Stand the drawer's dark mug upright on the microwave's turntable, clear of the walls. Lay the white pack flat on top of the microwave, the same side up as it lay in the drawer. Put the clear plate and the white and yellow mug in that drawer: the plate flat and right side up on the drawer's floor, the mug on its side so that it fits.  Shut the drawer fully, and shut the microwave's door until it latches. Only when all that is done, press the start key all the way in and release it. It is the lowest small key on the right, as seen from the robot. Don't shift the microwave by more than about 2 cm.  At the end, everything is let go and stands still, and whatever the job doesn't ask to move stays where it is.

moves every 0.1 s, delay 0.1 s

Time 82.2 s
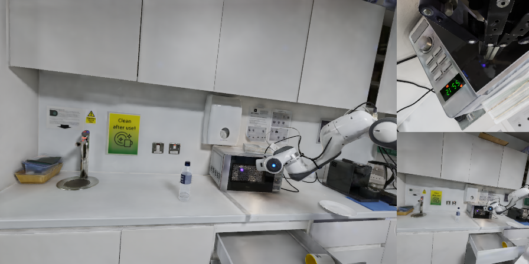C508 R627578559534519592577551462000e675507421

R507504518499501497500
R506503516499501497500
R500500500500500500500
hold
hold
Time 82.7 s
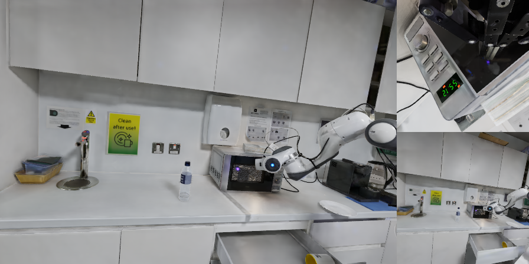C508 R627578561533519592576552462000e675508424

hold
R502500500
R502500500
R502500503
R501500506
R500500509
R500500512
R499500515
R499500517
R499500516
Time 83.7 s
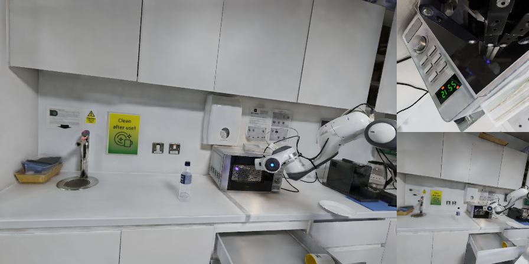C508 R626578562533519592576553462000e674508424

R499500514
R499500513
R499500512
R499500512
R500500511
R500500511
R500500511
R500500511
R500500511
R500500511
R500500511
R500500511
R500500511
R499500514
R498500516
R498500516
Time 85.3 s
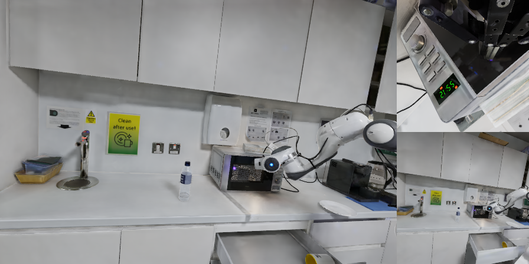C508 R626578563533519592576553462000e674509425

R499500515
R499500514
R499500512
R499500511
R499500510
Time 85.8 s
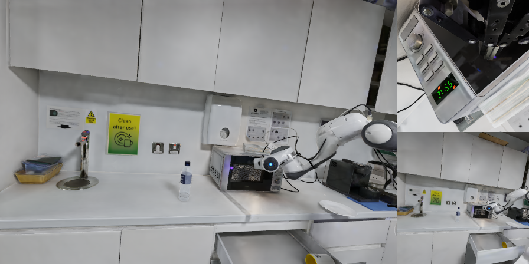C508 R626578564534519592576553462000e674509426

R500500509
R500500509
R500500509
R500500509
R500500509
R500500509
R500500509
R500500509
R500500509
R500500509
R502500498
R504500488
R510501476500501500500
R515503464501503501500
R528508460503510507500
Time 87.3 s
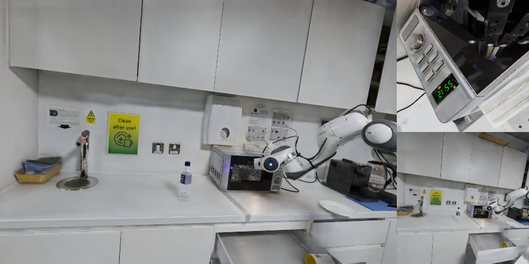C508 R626579563534519592576552462000e674509426

R541511458505516511500
R553518457508524516500
R561523455509528519500
R562527453511530520514
R561528451512531520508
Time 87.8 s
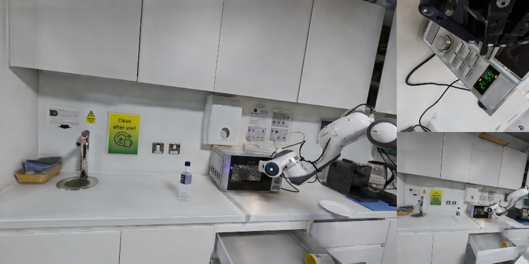C508 R640584554549518585556568453001e674508423

R559529450513532520511
R556530450514532520500
R553531450514532520512
R552532451514532519508
R552532451514533519514
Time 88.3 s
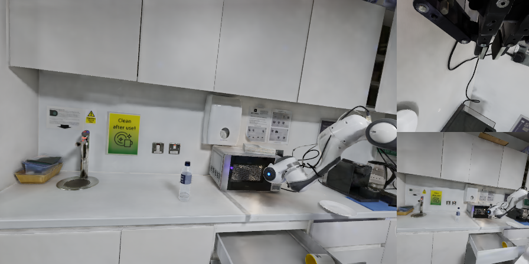C508 R660594541572522565516586453017e674508423

R553532451514533519507
R554532451514533519513
R554532450513533518507
R551530451512531517511
R548528452511529516505
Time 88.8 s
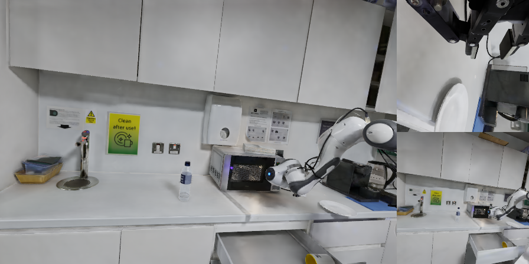C508 R677606528586533540477593471035e675509425

R538522458509523512507
R530517464506518510500
R519509470503512506500
R512504475501508504500
R508501478500505503500
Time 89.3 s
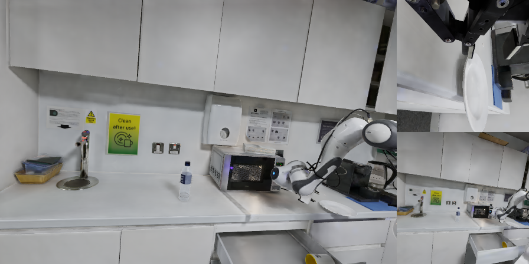C508 R688613521588541524461591489043e677509426

R507501479499504502500
R507501479499503502500
R507501479498503501500
R506500482
R504499488
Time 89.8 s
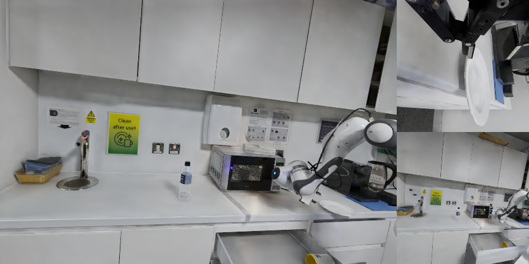C508 R689614517588542521459591490043e678508425

R502499494
hold
hold
R499502502
R498502502
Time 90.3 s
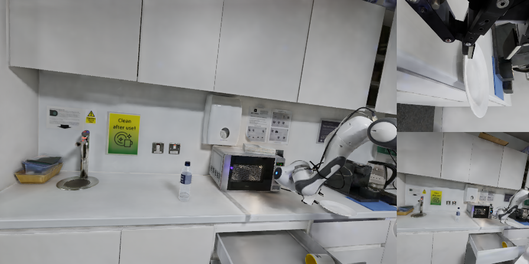C508 R690613515588542521459591490043e678507423

R499501502
R499501502
R499501502
R499501502
R499501502
R499501502
R507508505
R515514509500501500500
R524521513
R531526517
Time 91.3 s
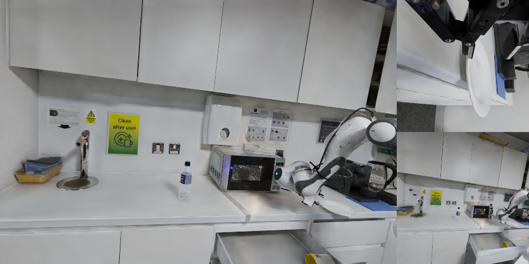C508 R691616515588543519458590489043e679507424

R530525518502500500500
R526522516
R519517513
R513514511503498499500
R512509510503498498500
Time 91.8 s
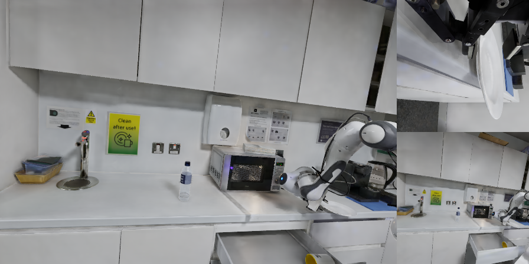C508 R701625518588545517456589489043e680510430

R514505510503498498500
R517503510502498499500
R519503510
R520503509
R519503507
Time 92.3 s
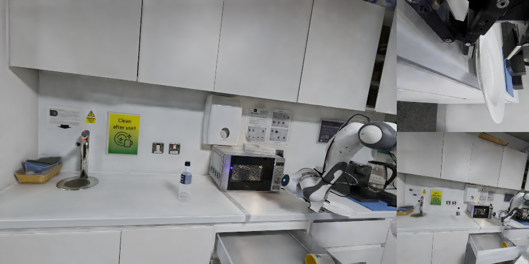C508 R706626520588544518457590490043e681510432

R513503505
R508503503
R503504502501498499491
R502504501501498499491
R501504501501498499484
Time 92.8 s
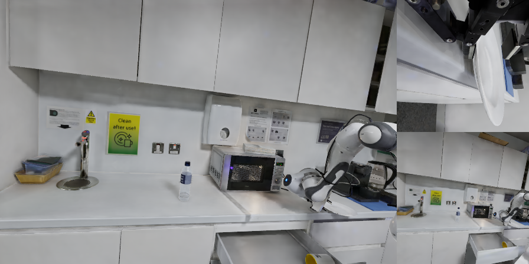C508 R709626521588544517457590491037e682511432

R500502501501498498492
R500502501501498498485
R499500501502498498492
R499499502502498498476
R499497502502498498483
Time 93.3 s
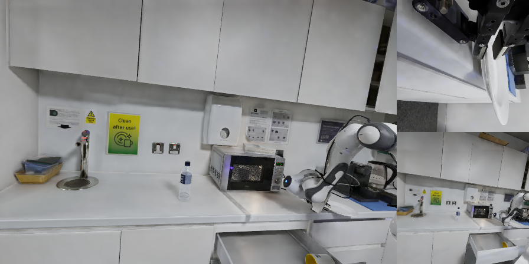C508 R709628521588545517456589489015e682511433

R499497502502498498486
R499497502502498498492
R499483502502498498492
R499469502502498499492
R499460501
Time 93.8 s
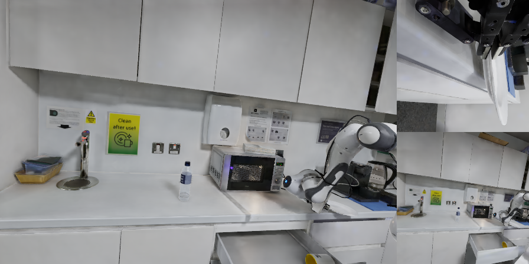C508 R709627521588544518457590490007e682511432

R499454500
R500464497500499499494
R501474493499500499494
R502484491498500499494
R502489491
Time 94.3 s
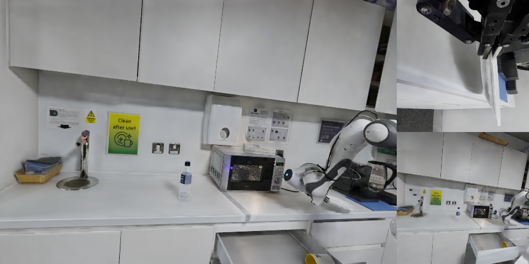C508 R708618524587544521457590492006e683508427

R502490491
R501489492
R501489494
R501490495
R502493497
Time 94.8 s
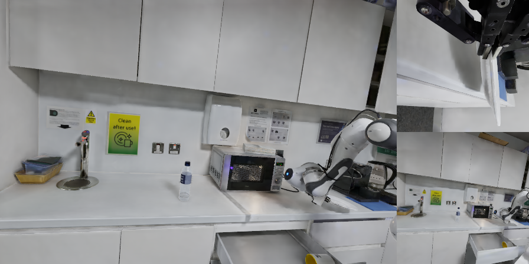C508 R708616522588544520457590490006e683507426

R502497498
hold
R501502501
R500502501
R500502502
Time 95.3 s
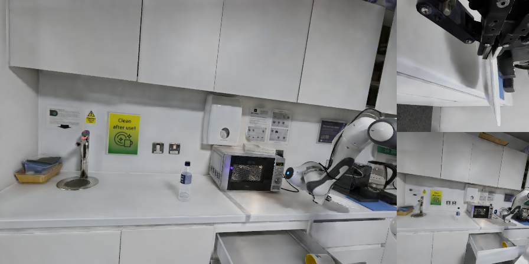C508 R709615521588543520458590490006e683506424

R499502502
R499502502
R499502502
R500502502
R500502502
R500501502
R500501502
R500500502
R500500502
R499500502
R499500502
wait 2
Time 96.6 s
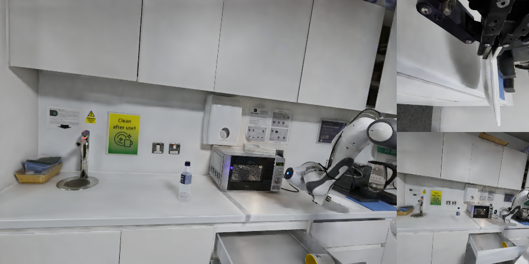C508 R708615521588544520458590490006e683507424

hold
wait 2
R491499493502502499494
R481499485502504499494
R462499471503508498494
R446498461504511498494
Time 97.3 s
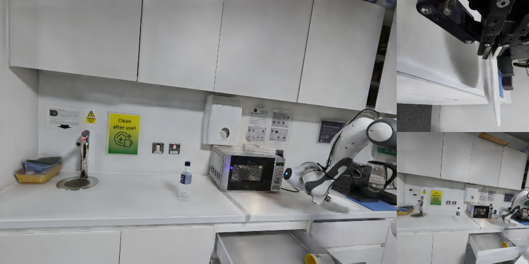C508 R706615519589542518458591492006e682507425

R433499454506512497494
R428499451506513497494
R427503451507513498494
R428506452507512499494
R428511455507510501494
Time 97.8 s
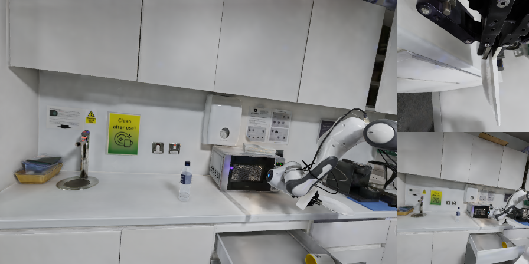C508 R680614501592539507461592505006e673509425

R428514457507509502494
R427517459507507504494
R426518460507506505494
R426520461507505506494
R425522462507504507494
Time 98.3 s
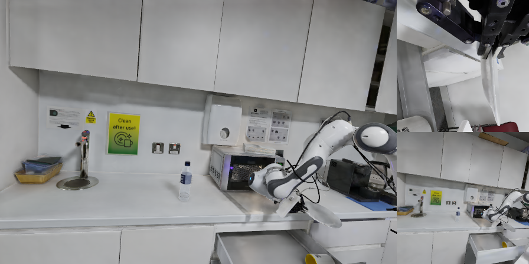C508 R651619484590543504457589517006e662514427

R425525463507503507494
R425527463506502507494
R427532464505500506494e460530502
R427536466503498505494e457535501
R433544470499494502494
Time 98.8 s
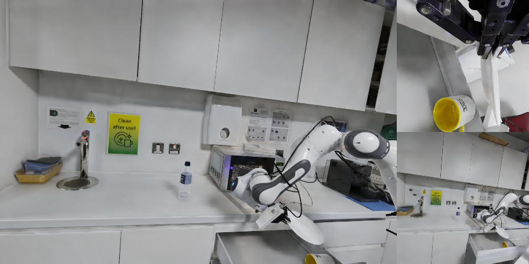C508 R622629469586551510449582524006e650522428

R439551476496490500494
R457559487491485495494
R473564500487480491494
R486563510484478489494
R493560514483478488494
